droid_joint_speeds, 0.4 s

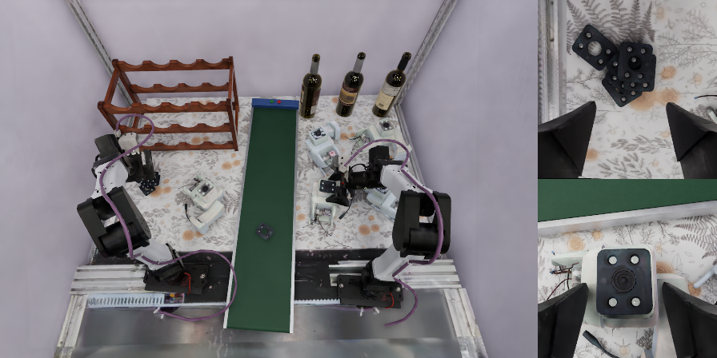R joints -1 96 56 -41 -60 -77, 301 -178 92, 10 86 -50, 99 -12 -2, 77. L joints 32 88 58 -27 10 16, 311 477 91, 54 12 -83, 22 -98 1, 75. Camera -166 -5 987, 48 4 -88, 7 -100 0

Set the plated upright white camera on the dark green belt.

[-0.01, 0.01, 0.00, -0.01, -0.01, -0.02, 0.11, 0.00, 0.00, 0.00, 0.00, 0.00, 0.00, 0.14]
